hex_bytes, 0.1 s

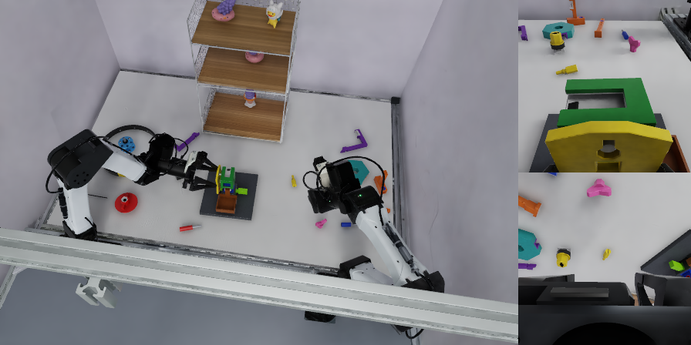R 187 1026 581, -21 82 54, -93 0 -36, 69. L -132 1094 680, 96 27 -12, -13 1 -99, 56. Camera 1202, 1 84 54, 100 -1 0

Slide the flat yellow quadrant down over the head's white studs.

8008008008008008004A0800800800800800800D64
